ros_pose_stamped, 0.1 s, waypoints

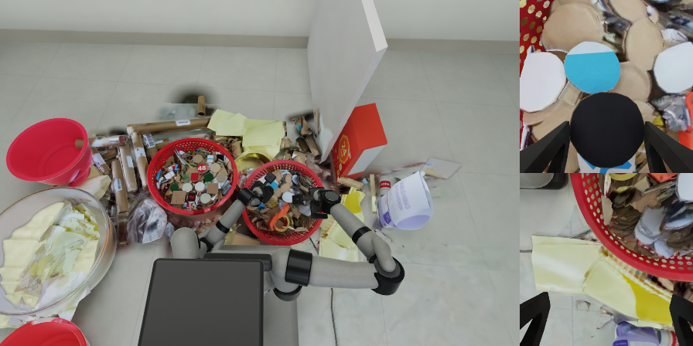R 295 -303 408, 1 0 -100, 100 1 1, 89. L 442 -106 266, 47 -42 -78, -67 -74 -1, 53. Camera -131 -49 1504, 48 -1 -88, 0 -100 2
right_pose: {position: {x: 0.2954, y: -0.3035, z: 0.4077}, orientation: {x: 0.705, y: 0.709, z: 0.004, w: 0.002}}
right_gripper: {position: 0.0892}
left_pose: {position: {x: 0.4420, y: -0.1061, z: 0.2659}, orientation: {x: 0.879, y: -0.342, z: 0.312, w: 0.117}}
left_gripper: {position: 0.0530}

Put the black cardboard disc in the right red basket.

right_pose: {position: {x: 0.2949, y: -0.3029, z: 0.4082}, orientation: {x: 0.702, y: 0.712, z: 0.006, w: 0.001}}
left_pose: {position: {x: 0.4301, y: -0.1281, z: 0.2468}, orientation: {x: 0.881, y: -0.341, z: 0.305, w: 0.118}}
left_gripper: {position: 0.0381}
